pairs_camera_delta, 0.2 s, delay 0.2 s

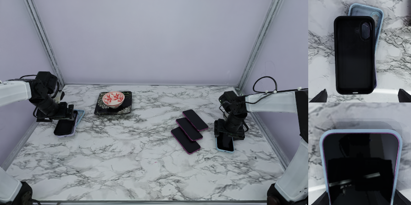R 326 159 790, 3 64 77, 97 16 -17, 74. L -407 72 754, -4 49 87, 99 -8 8, 91. Camera 645, 1 -76 -65

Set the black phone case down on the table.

R: position x=+1 y=+1 z=-1 rotation rx=-0.3 ry=+0.2 rz=-0.1 grip=-10 | L: position x=-5 y=+4 z=+5 rotation rx=-1.1 ry=-0.5 rz=+0.7 grip=+1
